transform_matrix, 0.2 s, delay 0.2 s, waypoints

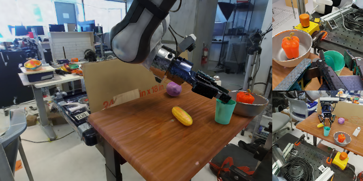R 460 -5 85, -76 -50 -43, -55 84 0, 41. Camera 275 431 253, 76 -55 -35, -59 -81 -1
matrix: -0.357 -0.549 -0.756 0.460 -0.232 0.836 -0.498 -0.005 0.905 -0.003 -0.426 0.085; gripper: 0.041

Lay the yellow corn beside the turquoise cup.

matrix: -0.547 -0.403 -0.734 0.475 -0.239 0.915 -0.324 0.013 0.802 -0.002 -0.597 0.100; gripper: 0.081
